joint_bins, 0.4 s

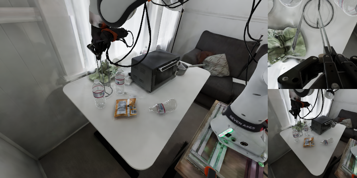R joints 16 24 10 -96 -12 135 20, 668 296 281, 25 5 -97, -23 97 -1, 5. Camera 134 559 539, 53 -56 -64, -69 -72 7

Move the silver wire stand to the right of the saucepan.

128 129 128 136 129 121 126 1
